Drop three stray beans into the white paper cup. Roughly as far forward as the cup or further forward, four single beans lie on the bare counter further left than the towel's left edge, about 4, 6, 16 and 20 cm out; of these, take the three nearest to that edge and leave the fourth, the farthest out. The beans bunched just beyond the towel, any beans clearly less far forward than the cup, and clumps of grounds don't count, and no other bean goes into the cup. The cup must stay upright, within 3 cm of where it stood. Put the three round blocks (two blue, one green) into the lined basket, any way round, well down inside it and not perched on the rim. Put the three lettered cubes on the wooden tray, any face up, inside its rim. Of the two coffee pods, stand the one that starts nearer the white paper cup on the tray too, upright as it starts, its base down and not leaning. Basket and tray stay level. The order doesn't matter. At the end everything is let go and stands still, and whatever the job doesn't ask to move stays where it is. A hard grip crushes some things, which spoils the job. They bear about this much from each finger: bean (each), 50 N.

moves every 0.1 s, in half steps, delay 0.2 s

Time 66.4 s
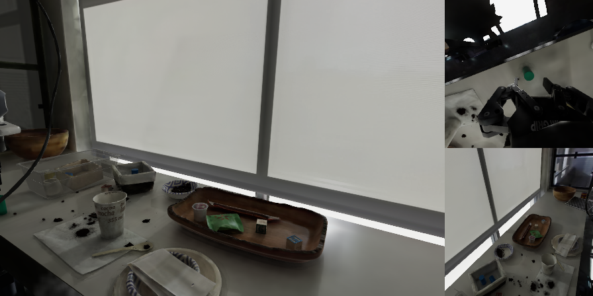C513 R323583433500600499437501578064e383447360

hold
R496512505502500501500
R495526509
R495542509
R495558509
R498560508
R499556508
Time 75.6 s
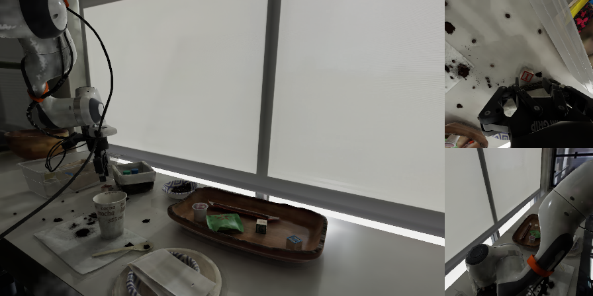C513 R386591481510599502470501595060e395464378

R498496493
R499494496
R501496498
hold
hold
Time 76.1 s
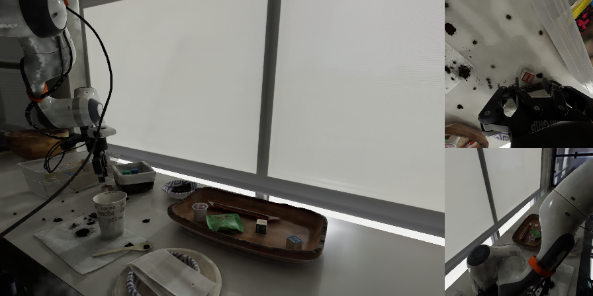C513 R385591480510599502470501595060e395464378

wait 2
R505514504502502501500
R510526509
R511544510503502499500
R513560513
R511564512
R508562513
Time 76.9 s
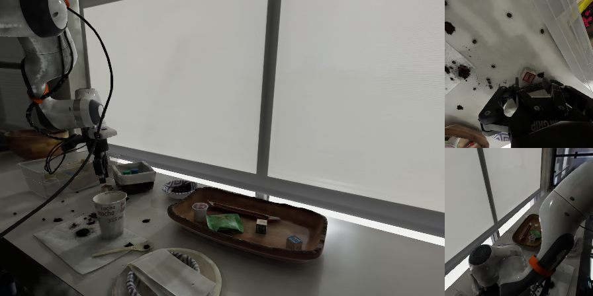C513 R386593479510599503471500596060e395464378

R508544515
R506526519
R506514521
R506508521
R506508521
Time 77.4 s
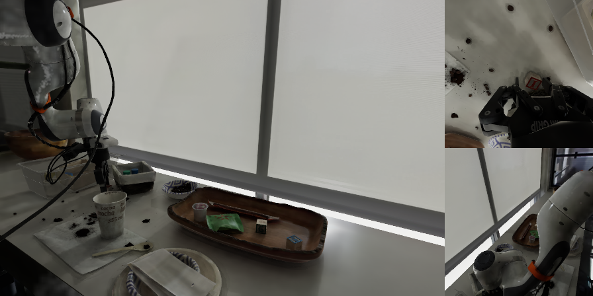C513 R387600478509600502471500596060e396468380

R506508521
R505518518503500497460
R504526514503500499460
R501522509501500498460
R500516506501500498460
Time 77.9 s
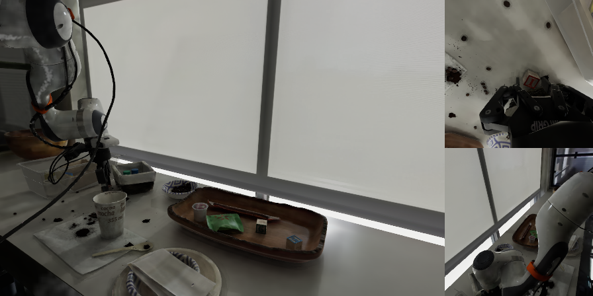C513 R388601480510599504471499596048e396469381

R498506506501500498462
R497502503501500498469
R497504501501500498470
R497502501501500498470
R497502501
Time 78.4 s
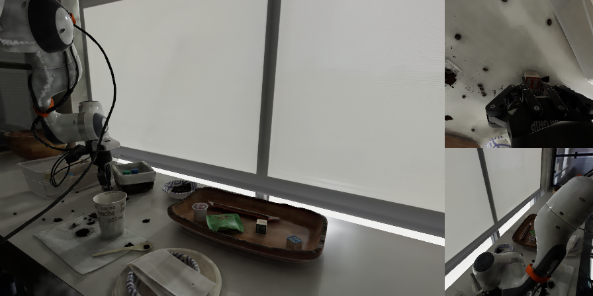C513 R388603481510599504471499596030e395470381

hold
hold
hold
hold
hold
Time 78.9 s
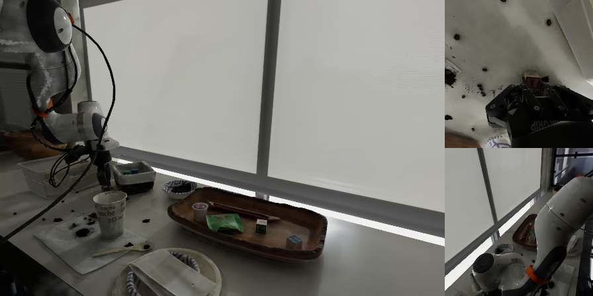C513 R388603481511599504471499596030e395470381

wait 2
R494480494497500501490
R487458489
R482406486
R476358482495500503490
R478312472493496502490
R478286463492494504490
R502284444492490504490
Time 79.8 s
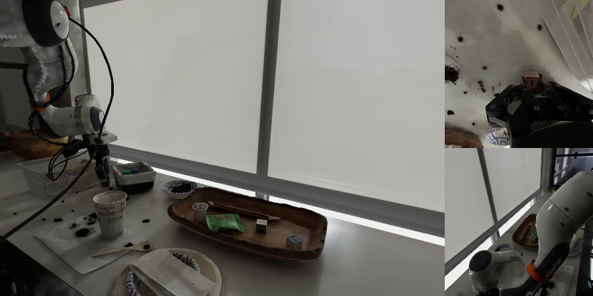C513 R386594483511599506471498596030e394466379

R526294426492486506490
R580342404492484506490
R624386389496482507490
R657446374496480507490
R668488365494478504490
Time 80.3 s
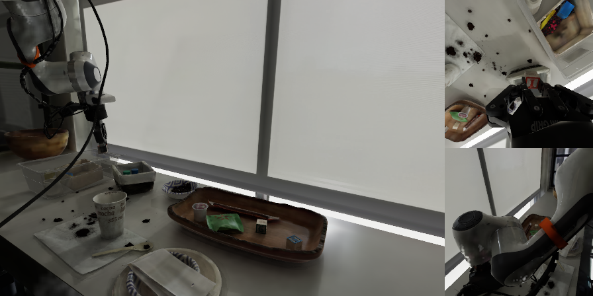C513 R390559481512599507467497594030e397449366

R662512365496476505490
R652522369498476506490
R647520371500474506490
R644516374500474506490
R645514377500474506490
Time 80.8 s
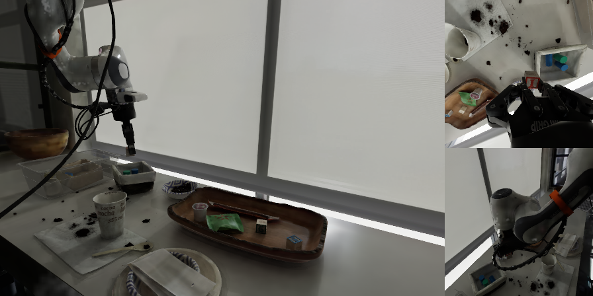C513 R427560462512599506457500590030e408439353

R644512381502474507490
R643512383503474505490
R643514385503474505490
R642518386503474505490
R640522388501474504490
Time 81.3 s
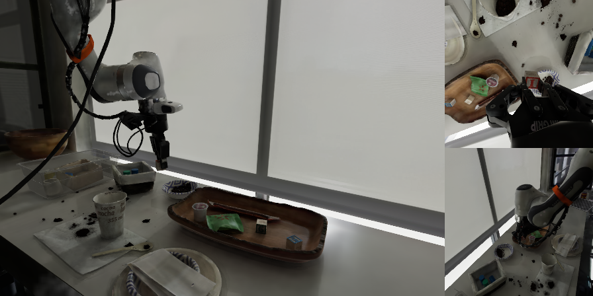C513 R456565445511599507447500585030e415436347

R643520395503474503490
R647518403504476501490
R650522408504476501490
R651526410503478503490
R649530416503478503490
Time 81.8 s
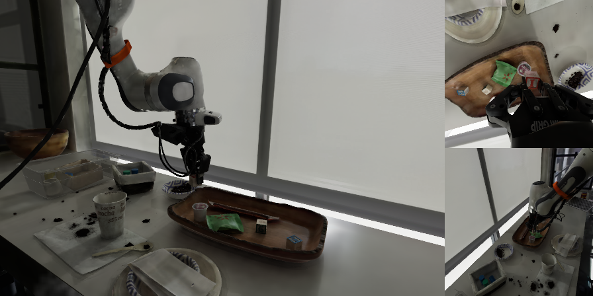C513 R490570424510599508437500577030e425437344

R651532425503478503490
R649548431504480501490
R645564436504482501490
R616590454504486501490
R590608470503490503490
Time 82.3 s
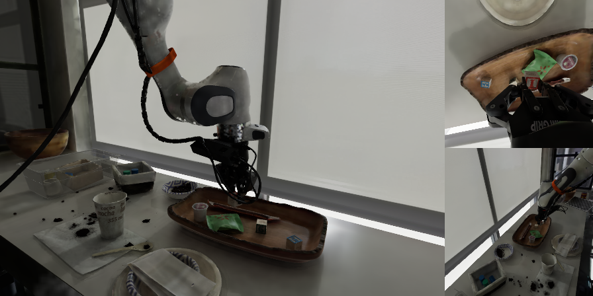C513 R519577406509599508430501571030e438443345

R551602493503492503490
R526588511506494502490
R510560520506494502490
R502538520508494502490
R500514513505494504490
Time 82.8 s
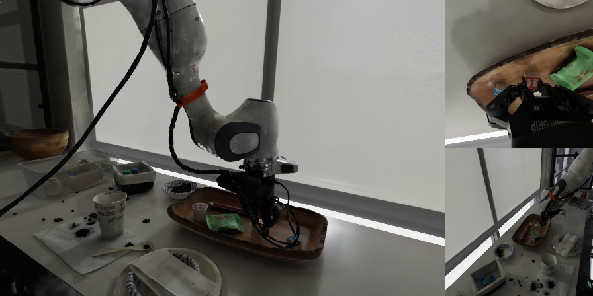C513 R530595400509599506429502570030e449453349

R498500506505496504490
R496496501505496504524
R494496500505496504524
R494496500505496504524
R496494501505496504517
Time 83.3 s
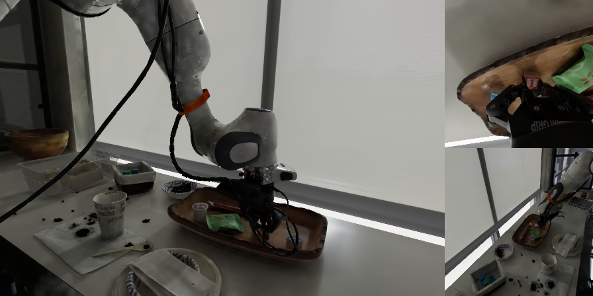C513 R530599401509599507429502570034e451457351

R495494503505496504508
R495492503505496504500
R495492503505496504500
R497492501
R497492501
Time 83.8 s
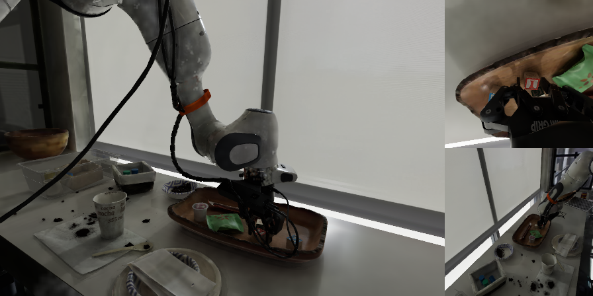C513 R530599401508599508428500570054e452457351

R496492501
R494492500
R494494500
R494496498
R493500496
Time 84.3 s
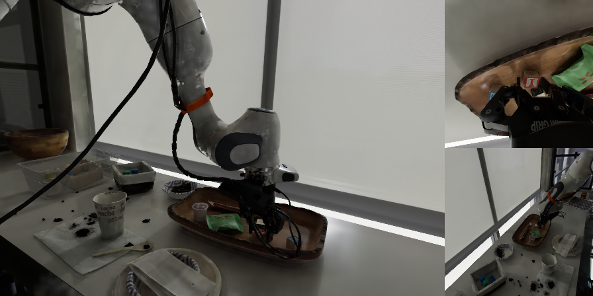C513 R530599402508599510427499569054e452457350

R494500494
R494502494
R496500494
R495500496
R497498497
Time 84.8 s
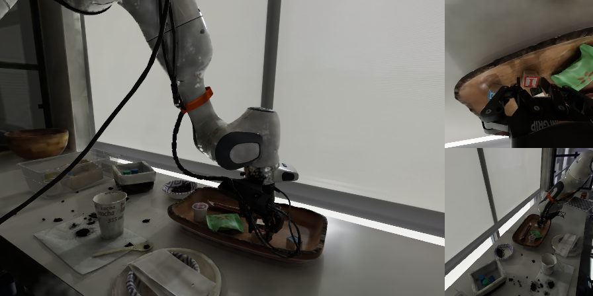C513 R530598402507599510427499569054e452456350

hold
hold
hold
hold
hold
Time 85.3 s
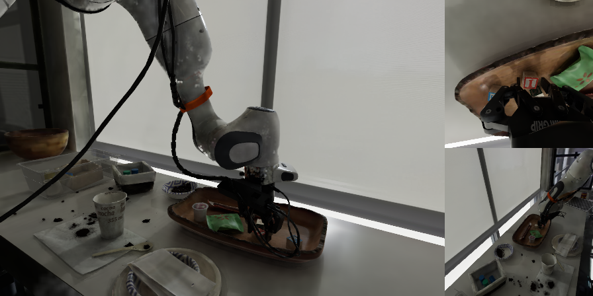C513 R529598401507599509427498569054e451456349

hold
R499480496497500501500
R496456492
R491408495496498501500
R485366499
R447350514494490498500
R412350526494484498500
R367400545495478496500
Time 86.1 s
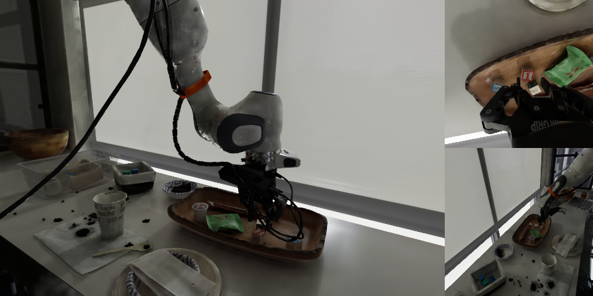C513 R528583402505599509426498567054e445449346

R341446562496474492500
R328496562494470492500
R326524561494468494500
R335536562494466492500
R342538560496466492500
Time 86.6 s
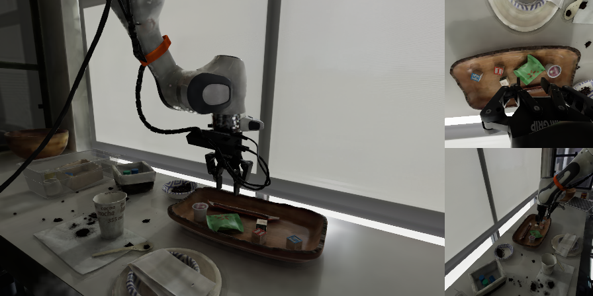C513 R499571413503600507414499551054e431438341

R345538561498466493478
R347538562497464495478
R349536564497464495482
R350536567499464496491
R350536573502464494500
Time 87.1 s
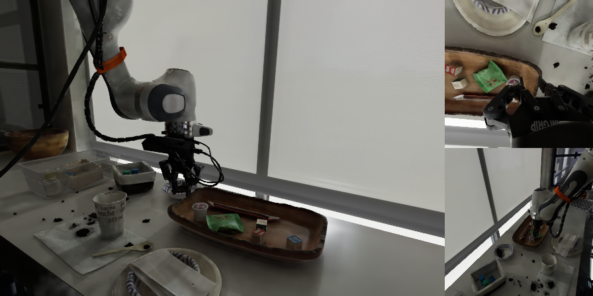C513 R469578422501600502405500531037e424437344

R350538579502464494500
R349544581501466496500
R347548583501468498500
R347550589501472498500
R347550595503474499500
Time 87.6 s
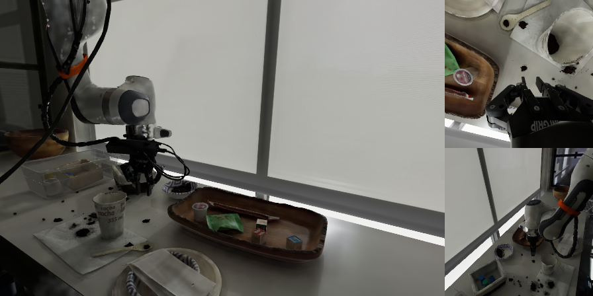C513 R438583431500600499400500506032e417438349

R344552598503480499500
R341552600503484499500
R354550593503490497500
R368548588
R401542573
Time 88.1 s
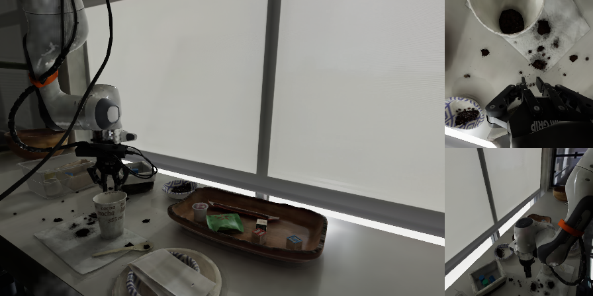C513 R406590443499600498401499489032e410443359

R430534561
R464526547
R488518538
R498514531
R502512526
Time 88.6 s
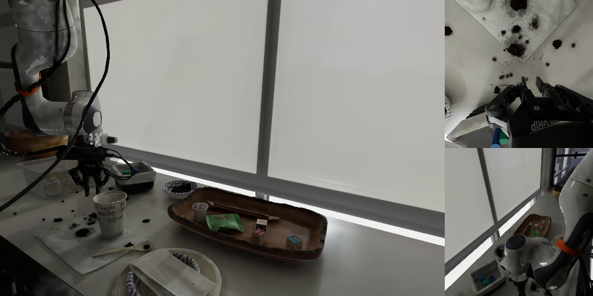C513 R389594451499600499401499487032e405449366

R501512523
R501512523
R500512519
R499510515
R499506508
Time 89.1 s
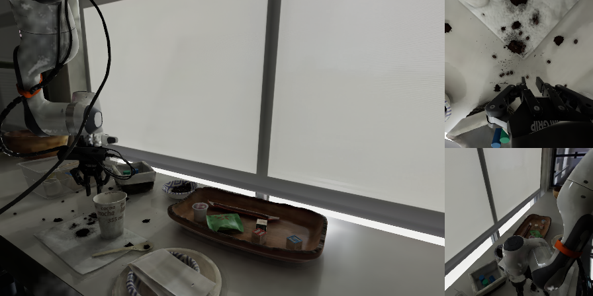C513 R389595452500600499401500488032e405450367

hold
hold
R499496497
R499496497
R499496496
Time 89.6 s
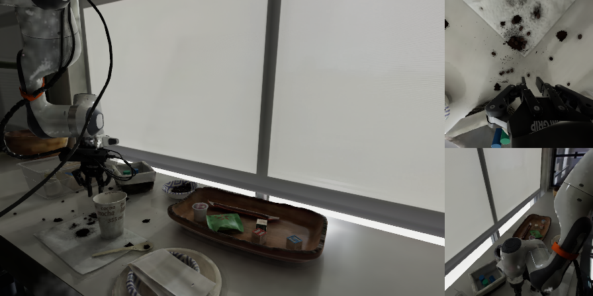C513 R389596454501600500401501488032e405452369

R499496496
R499496496
R499496496
R499496496
R499496496
R499496496
R499496496
R499496496
R499498496
R501500496
R501500496
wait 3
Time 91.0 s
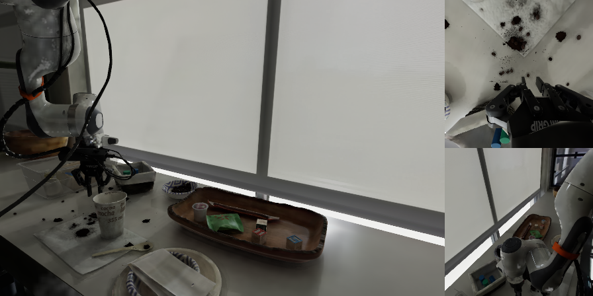C513 R389596454501600499401501488032e405452369

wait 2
R500514500
R500530500
R500540500
R501550504
R499548510
R499546515
R500538519
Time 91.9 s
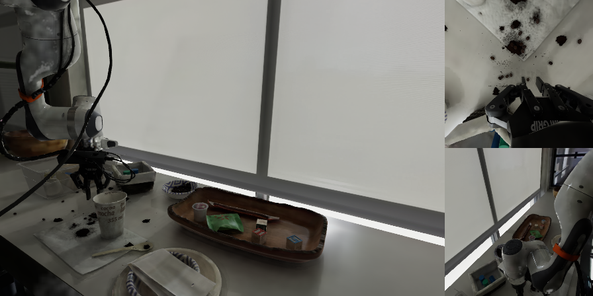C513 R389599451501600498401500488032e405452369

R500530521
R499526523
R499524523
R501524523
R501524523
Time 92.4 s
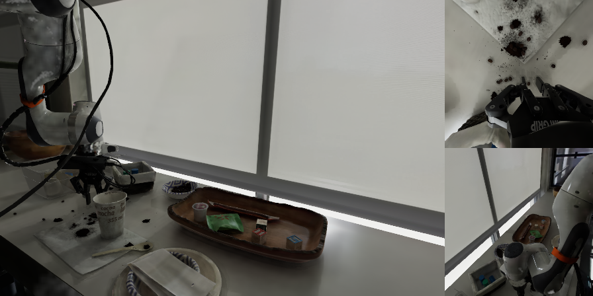C513 R389602451500600497401500488032e405454371

R500522525
R498520525
R498518525
R498518525
R498518525
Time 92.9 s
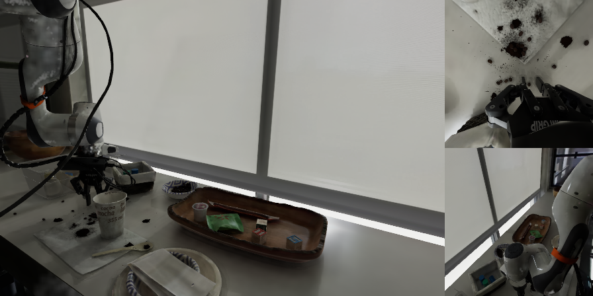C513 R389603450500600497401500488032e405455372

R500518521
R499514516
R499508510
R501504504
hold
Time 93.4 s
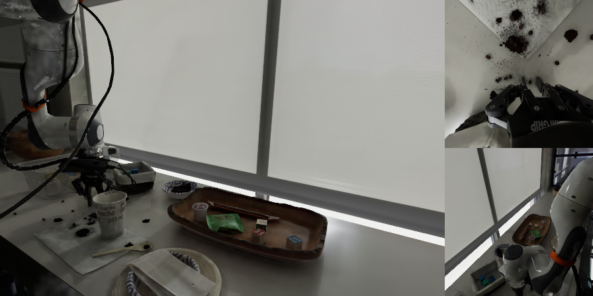C513 R389605454501600500401501488032e404457373

R501504498
R501504498
R501502498499500502468
R501500498499500502468
R501500496499500502471
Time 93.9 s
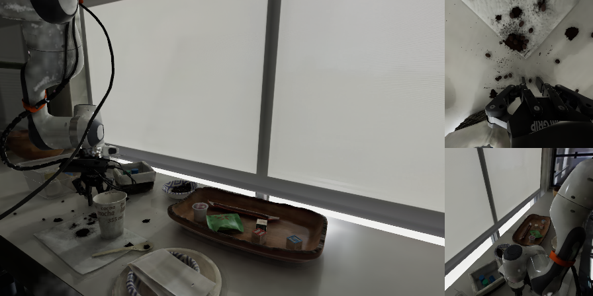C513 R389605454501600500401501488029e404457373

R502496494499502502480
R506496494499502502489
R504496493499502502495
R504496493499500502495
R504496493499500502495
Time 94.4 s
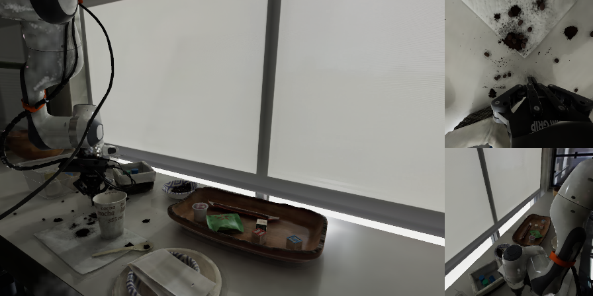C513 R389605454501600500401501488006e404457373

R504496493
R504496493
R504496493
R504474493
R503452490
R516410471
R527370450
R550346411
R569336379494496500495
R582342352494496500495
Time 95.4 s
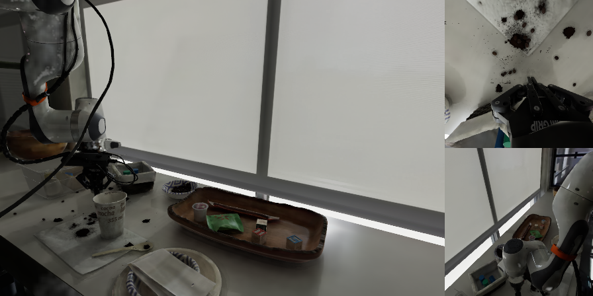C513 R392597454500600502401501490006e406452368

R587352337494496500495
R587362331496496501495
R587368331496494501495
R587398329497494501495
R590426327497494501495
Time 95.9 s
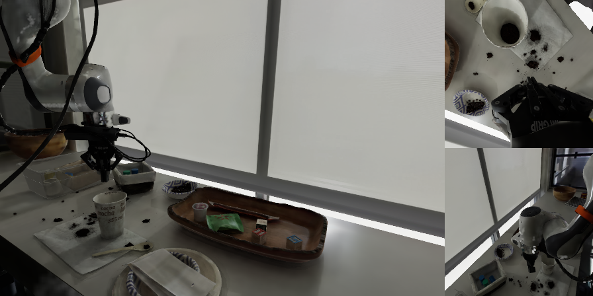C513 R411571433501600501400501491006e408433342

R567492360497494503495
R538546395497496503495
R510564438499496504495
R497566472501494503495
R495542490501494503495
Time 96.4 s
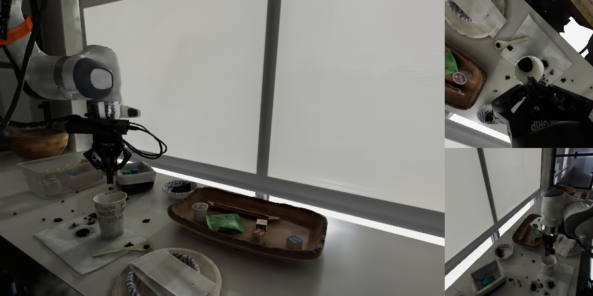C513 R424568412501600499400501491006e406427324

R499520497501494503495
R500504500502494501495
R502494501502494501495
R502492501
R502492501
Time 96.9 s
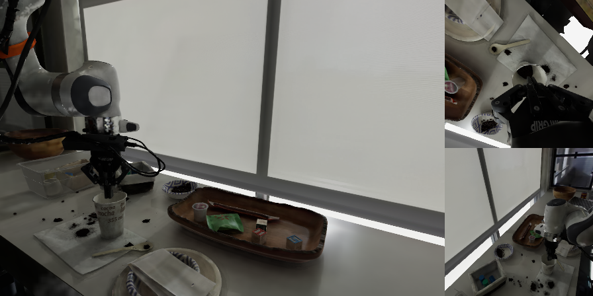C513 R424576409500600499400500491006e408428329

R502492501
R500492500
R500492500
R498494499
R496496499
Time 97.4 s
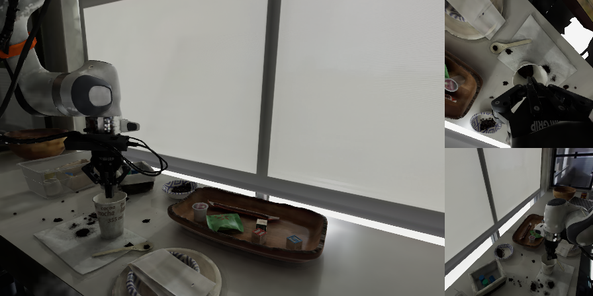C513 R424575410501600499401501488006e408428328

R495498496
R496500494
R496502494
R497502495
R499500496
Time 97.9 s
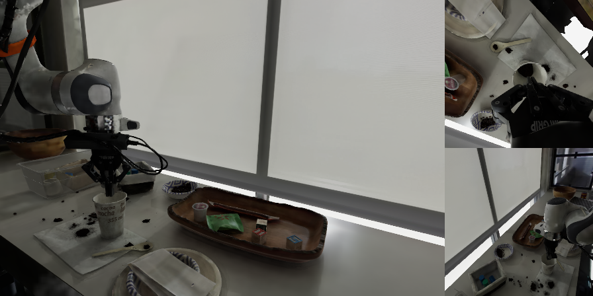C513 R424575410500600500401500488006e407428328

hold
hold
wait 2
R501500498500500500527
R501500498500500500527
R498478499499500502524
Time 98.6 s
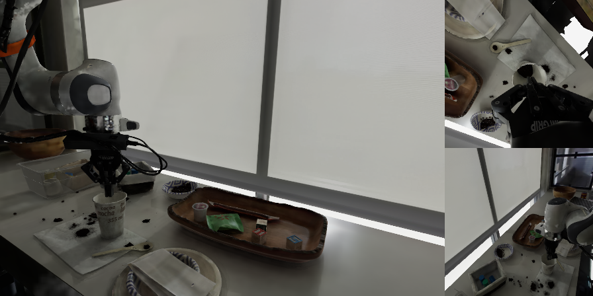C513 R424575410500600500401500488007e407428327

R496454501499500502516
R472426514499490502507
R448406529500480500500
R415440561501462498500
R391486584503450497500
